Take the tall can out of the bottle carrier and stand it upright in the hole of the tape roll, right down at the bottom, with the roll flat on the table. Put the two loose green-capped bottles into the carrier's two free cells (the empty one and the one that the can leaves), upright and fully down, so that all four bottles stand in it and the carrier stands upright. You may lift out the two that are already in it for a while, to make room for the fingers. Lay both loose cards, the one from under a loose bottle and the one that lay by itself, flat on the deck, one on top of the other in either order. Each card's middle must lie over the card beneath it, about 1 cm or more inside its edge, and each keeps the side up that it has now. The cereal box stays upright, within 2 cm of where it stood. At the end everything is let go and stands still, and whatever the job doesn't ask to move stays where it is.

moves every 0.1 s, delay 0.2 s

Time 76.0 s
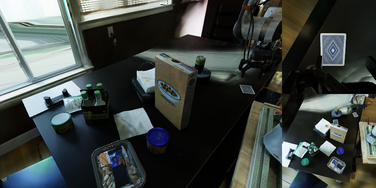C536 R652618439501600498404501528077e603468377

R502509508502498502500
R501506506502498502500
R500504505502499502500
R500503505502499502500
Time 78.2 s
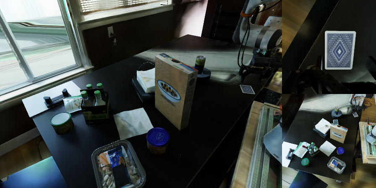C536 R654631441500600500404500528077e606476385

R502518503
R501512503
R501509503
R501506502
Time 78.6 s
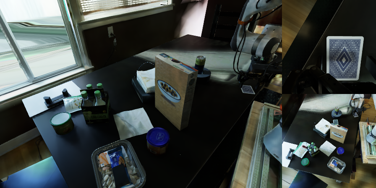C536 R654636440500600499404500529077e607480389

R501504502
R501502502
R501501502
R501500502
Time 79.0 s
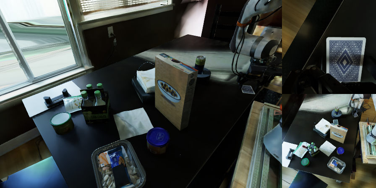C536 R654638440500600499404500529077e608481390

R501499502
R500499501500500500492
R500498501500500500492
R500498500500500500490
